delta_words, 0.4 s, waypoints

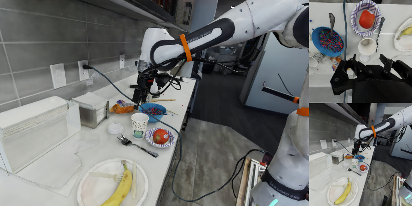R -36 311 652, -12 99 5, -32 1 -95, 88. Camera 484, 5 40 91, 99 -11 0

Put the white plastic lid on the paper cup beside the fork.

R left 82 down 8 away 18 tipnear 2 ccw 1 tipright 5 open 1
